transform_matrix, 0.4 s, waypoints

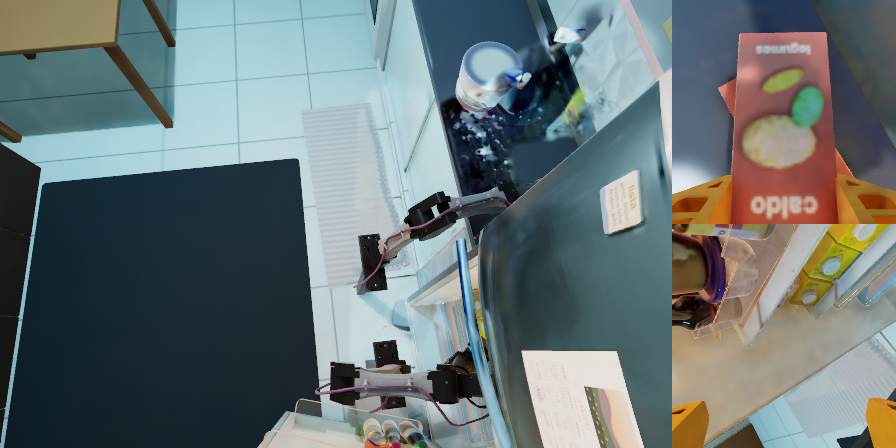R 221 -138 109, 59 42 -69, -51 -47 -72, 77. L 497 219 77, 58 -26 -78, -40 -92 1, 41. Camera -166 -89 1248, 4 31 -95, 99 -11 0
right matrix: 0.628 -0.512 0.586 0.221 -0.776 -0.468 0.423 -0.138 0.058 -0.721 -0.691 0.109; gripper: 0.077
left matrix: 0.713 -0.401 0.575 0.497 -0.308 -0.916 -0.256 0.219 0.630 0.006 -0.777 0.077; gripper: 0.041

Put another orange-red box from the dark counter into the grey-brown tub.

right matrix: 0.438 -0.799 0.413 0.173 -0.721 -0.037 0.692 -0.095 -0.538 -0.601 -0.592 0.075; gripper: 0.078
left matrix: 0.717 -0.401 0.571 0.496 -0.307 -0.916 -0.257 0.219 0.626 0.009 -0.780 0.077; gripper: 0.032
